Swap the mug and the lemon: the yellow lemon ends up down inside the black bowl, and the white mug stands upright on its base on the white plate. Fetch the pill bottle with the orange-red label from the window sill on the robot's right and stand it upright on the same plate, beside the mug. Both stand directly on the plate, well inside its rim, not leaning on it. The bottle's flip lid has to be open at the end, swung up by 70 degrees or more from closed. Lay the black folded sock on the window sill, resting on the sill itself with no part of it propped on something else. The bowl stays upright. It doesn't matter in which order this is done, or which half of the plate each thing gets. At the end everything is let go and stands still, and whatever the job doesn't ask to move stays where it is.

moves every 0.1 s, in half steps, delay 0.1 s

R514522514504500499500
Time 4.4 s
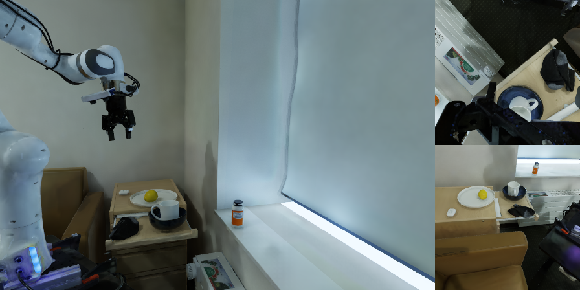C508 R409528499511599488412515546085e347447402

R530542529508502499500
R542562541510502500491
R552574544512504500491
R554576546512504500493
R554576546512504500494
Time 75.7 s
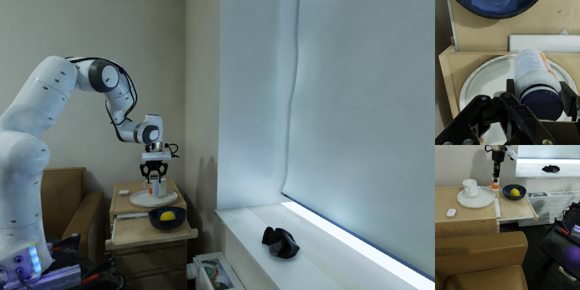C508 R419592583495599514403498477050e393469476

R472516567495514495490
R468518568495514495490
R465518570493516495490
R458518577492518497490
R470516566493514495490
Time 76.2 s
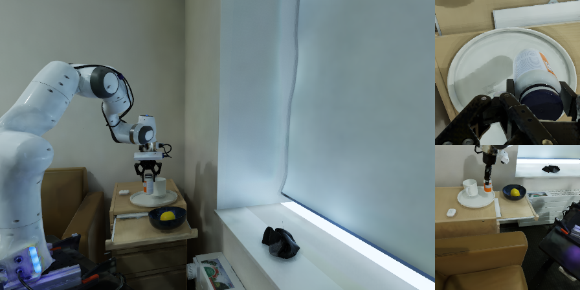C508 R408593594496599514401497488050e390473482

R479534560495510495490
R489548549495508495490
R494556542495508495490
R501548535495506495490
R508544527495504493490
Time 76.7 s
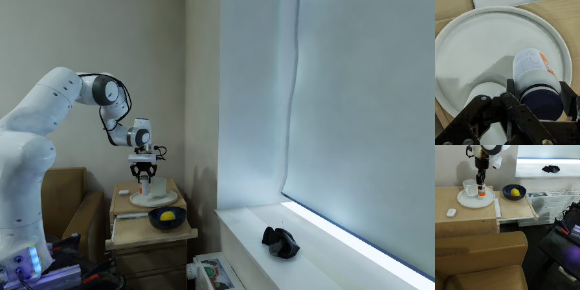C508 R402599601496599513400496493050e387479488

R513540524497502493490
R515536520497502493490
R515534518497500493490
R513532518499500494490
R513526518499500494490
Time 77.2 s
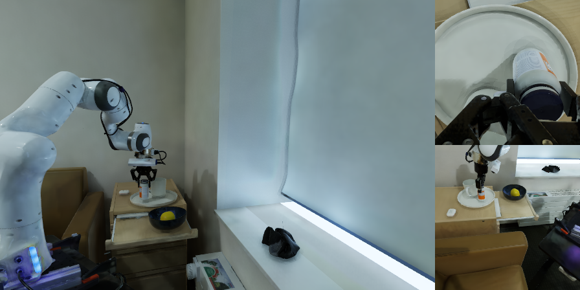C508 R402604601496599512400496495050e387483490

R511524518499500494490
R513524518499500492490
R513526518499500492490
R511524518499500492490
R511520518499500494490
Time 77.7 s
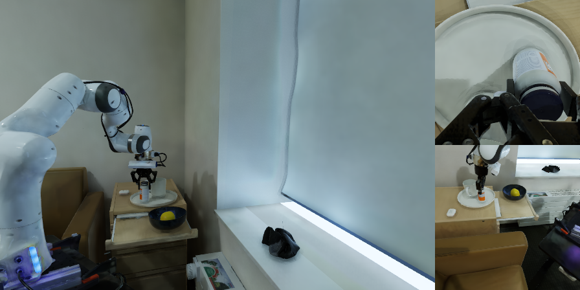C508 R402606601496599512400496495050e388484491

R511514518499500494490
R511512518499500494490
R511512518499500494514
R512512516499500494511
R510512514499500494511
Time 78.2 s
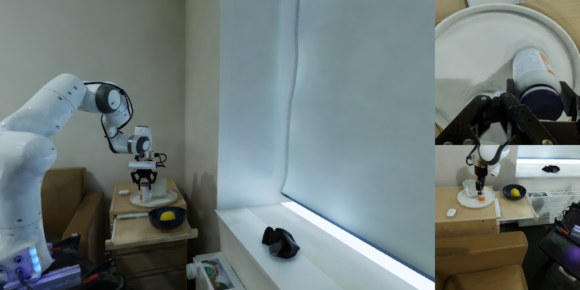C508 R403607602497599512400498495056e387486492

R507510509
R503506505
hold
R503498496
R501496494
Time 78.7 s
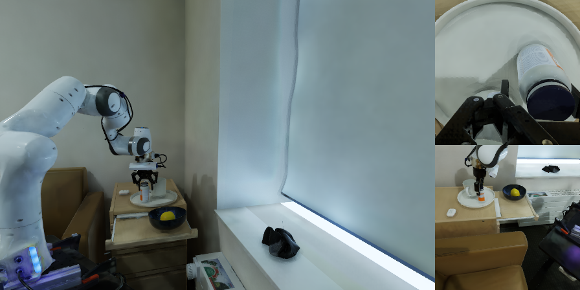C508 R403609604499599512400500495061e386488494

R501496494
R499498494
R499498494
R499498496
R499498496
R499496496
R501496496
R501496496
R499496496
R499496496
R501498496
R499498496
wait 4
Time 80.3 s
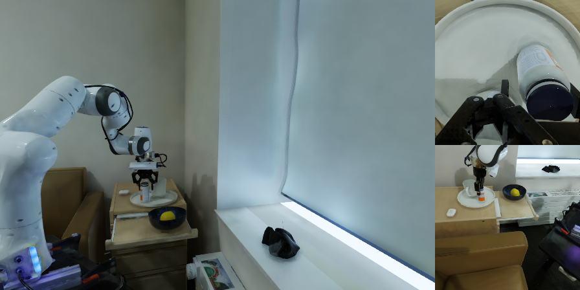C508 R404608604499599512400500495061e386487493

hold
R500484500
R500466502
R500450500
R498440498502502500500
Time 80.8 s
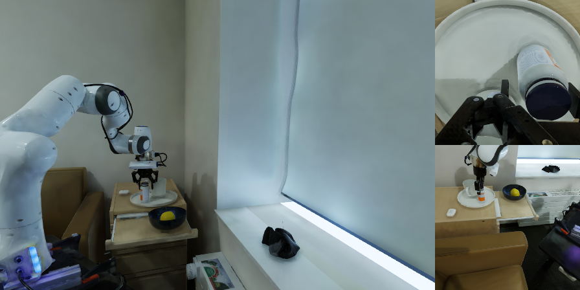C508 R404605604500599512400500495061e386485492

R497440493504504501500
R496444489504506501500
R494464489502506502500
R493480491
R493494495
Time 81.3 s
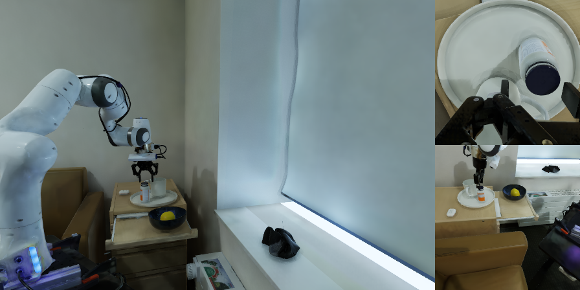C508 R405596603501599514400501497061e385480489

R494502499
R494504501
R493504503
R493502505
R493502505
R495502505
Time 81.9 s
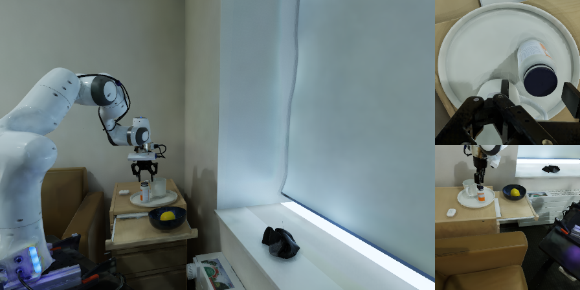C508 R404596602501599513400501498061e385479489

R497502504
R499502504
R499502504
R499502504
R499502504
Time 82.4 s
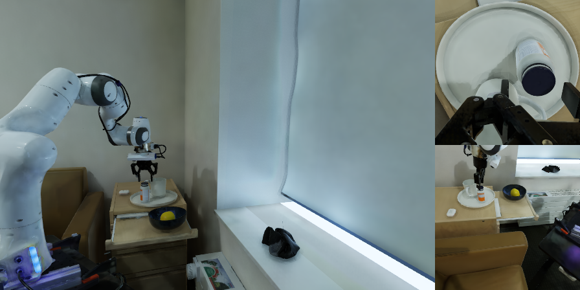C508 R404596602500599514400500499061e386479489

R499502504
R501502504
R501502504
R501502504
R501502504
R501500504
R501500504
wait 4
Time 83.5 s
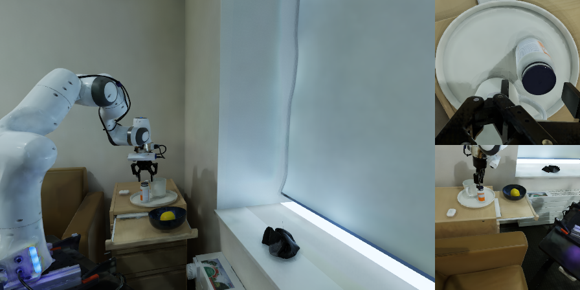C508 R404596603500599514400500498061e386479489

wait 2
R495500493500496500500
R490502488500492500500
R490508488500492500500
R492514487
R494514487
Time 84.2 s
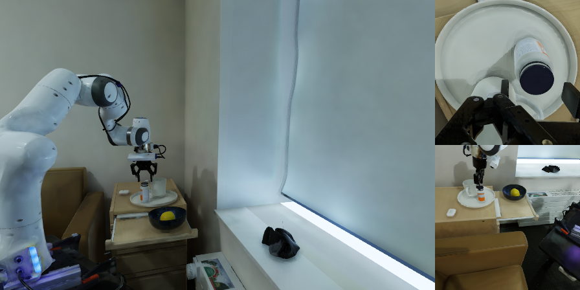C508 R403596603499599514400500495061e386480489

R498510490
R497506491
R499502492
R499500492
R499500492
R499500494502500498460
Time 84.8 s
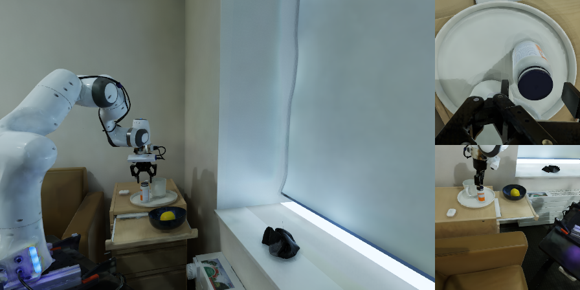C508 R402598602499599513400500494061e386480489

R501498494502500498460
R501496494502500498460
R501494494502500498460
R501492494500500500461
R501492496500500500462
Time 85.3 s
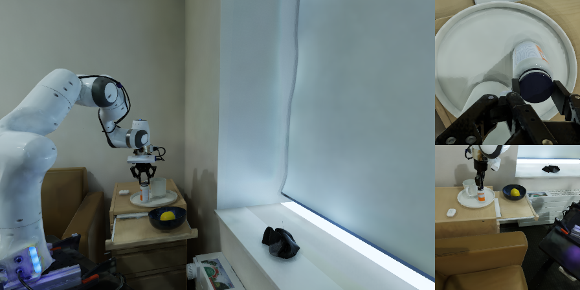C508 R402599601499599514400500494039e386479489

R500494498500500500462
R502496500500500500462
hold
hold
hold
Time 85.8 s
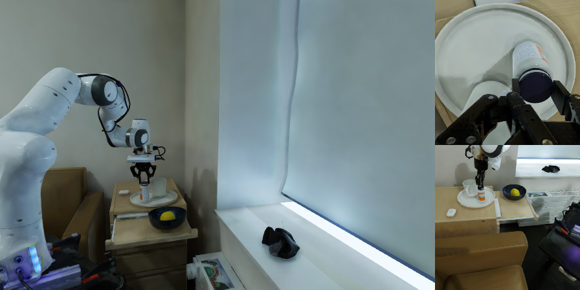C508 R402598601499599514400500494039e386479488

hold
R498510498
R499518496
R499516496
R500520498
R500520498
R500524498
R500524498
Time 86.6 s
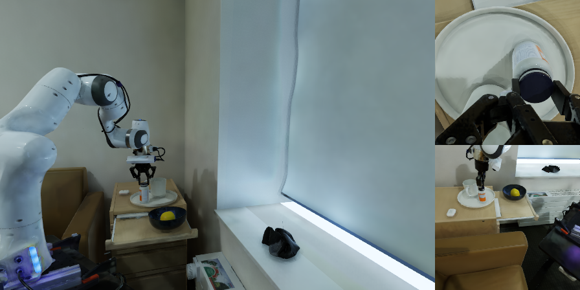C508 R402599600499599514400499494039e386479488

R500524498
R500524498
R500524498
R500524498501500494490
R500522498500500490490
R500522498500500486490
R500522498500502484490
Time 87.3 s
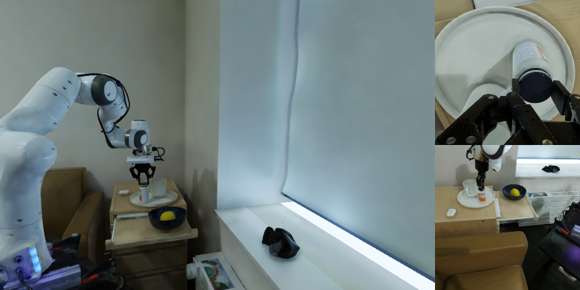C508 R402599600500599514400501493039e385478488

R503522496500504484490
R503522496501504482490
R505522497501504482490
R505520497501504482490
R507522497501506482490
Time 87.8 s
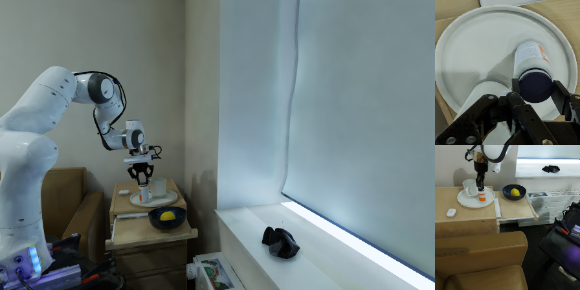C508 R401598600508599515401509492039e382477488

R509522497501506482490
R511522496501506482490
R511522496501504482490
R513520496501504478490
R513520496502504476490
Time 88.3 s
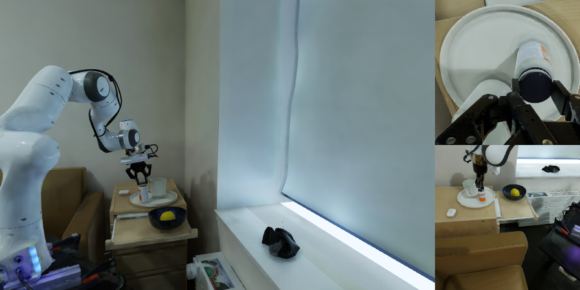C508 R400598600516597515402518492039e377476489

R511520496502506474490
R511520496502506472490
R511520496501504478490
R511522496502504484490
R515522494501504490490
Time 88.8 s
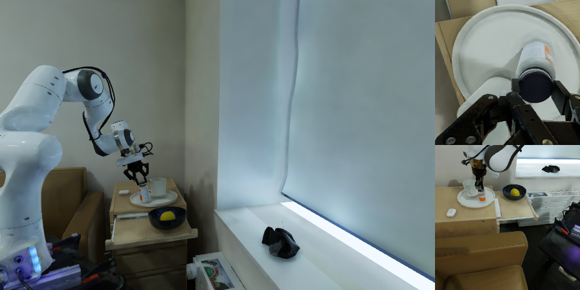C508 R400597600528595516405530492039e372476489

R517522494501504494490
R517522494501504494490
R515522494501504494490
R513522496501504494490
R509522495
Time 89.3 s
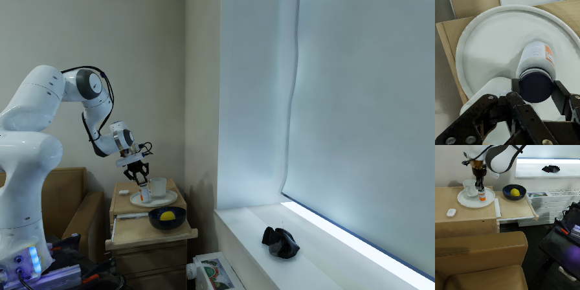C508 R401597600530594517405532493039e371476489

R505522497
R505524497
R505524497
R505524497
R509520497497502504490
R512518498497502508490
R516516498496502514490
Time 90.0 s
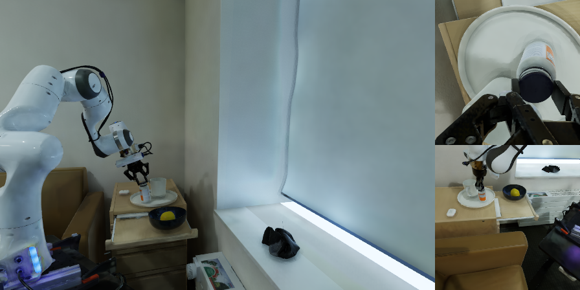C508 R401597600531594517406532494039e371476489

R518512499497502520490
R516510500494500523490
R514508502494498523490
R505504505495498518490
R497502506496498512490
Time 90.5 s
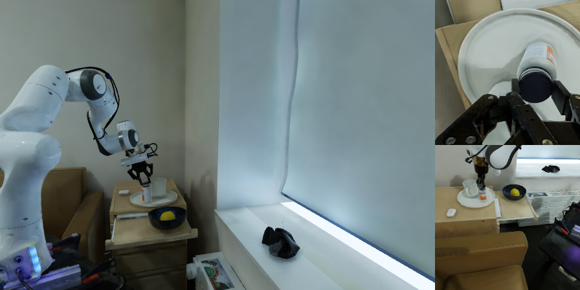C508 R406598599522596517403523496039e376476489

R489502508495496509490
R485500508495496507490
R487500508495498507521
R487500508495498507521
R489500508497498508521
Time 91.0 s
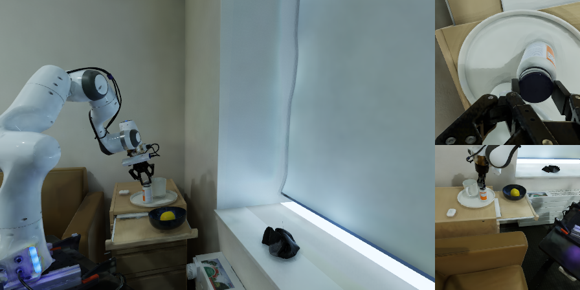C508 R406598599521597515403522495046e377476489

R490498513499498506514
R496496514500498502506
R498496512
R501496508
R499498504
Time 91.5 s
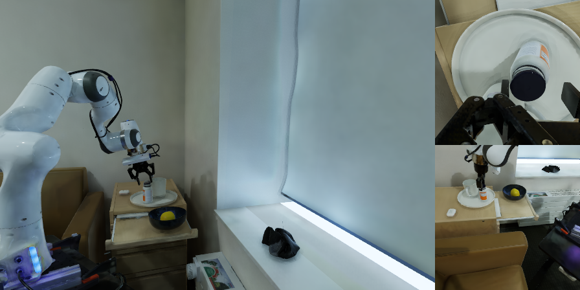C508 R404598600518597515402520494060e378477489

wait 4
R500496498
R498492498
R498492498
R498492498
R498492498
R498492498
R499492496
R499494496
R499494496
R499496496
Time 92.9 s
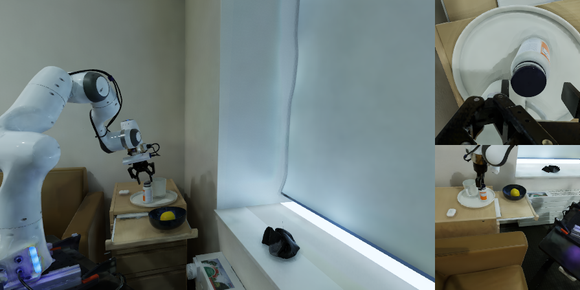C508 R404597601518597515402520494060e378477489

R499498494
R501498494
R501500494
R501502494
R501502494
R501502496
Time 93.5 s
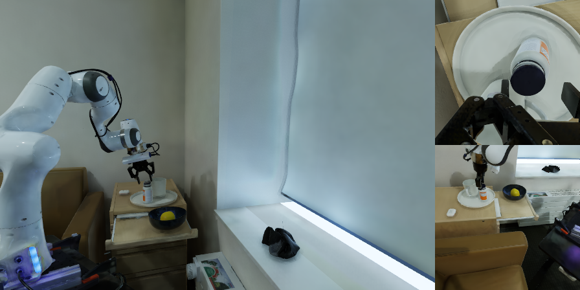C508 R404597600519597515402520493060e378476489

hold
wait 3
R506498499502504498500
R510498498503506496500
R513498494503508494500
R515498494503508492500
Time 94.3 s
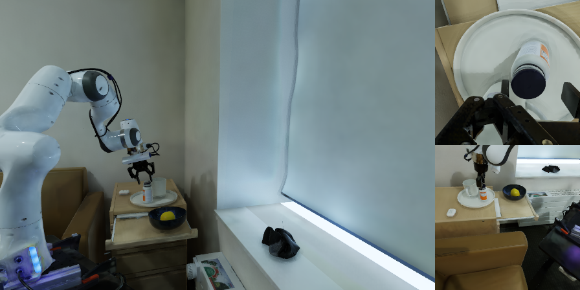C508 R405597599519597514402520494060e378476489

R510500498503506494500
R506500501503504494500
R506500503
R505500505
R505500505
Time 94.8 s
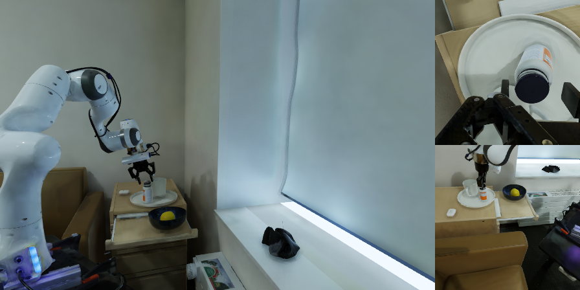C508 R406597598520597513402521497060e377475488

R503500505
R503500505503500496460
R501500504502500498460
R502500502500500500460
R502500500500500500460
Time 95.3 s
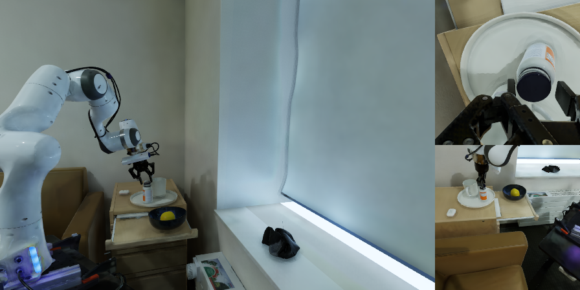C508 R406596599522596515403523497039e376475488

R500500500500500500462
R500502500500500500462
R500502502500500500462
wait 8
R498506498
R499512496
R499518494
R497524491
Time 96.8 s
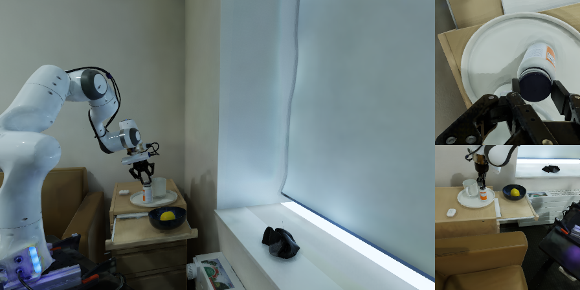C508 R406596599522596515403523498038e376475488

R497524491501500494490
R497524491500500490490
R497522491501500480490
R497520491500500474490
R497518491501500468490
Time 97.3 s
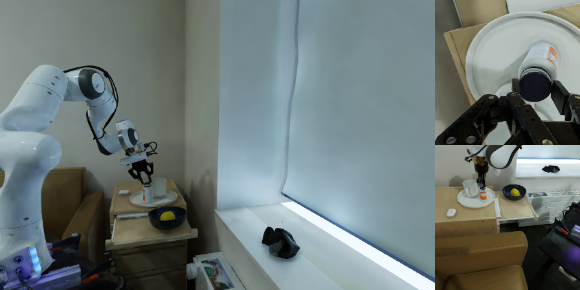C508 R406596599531594516405532498038e372475489

R495518491499502465490
R497516491499502464490
R497516493498502461490
R499516494498502461490
R501514494498502459490
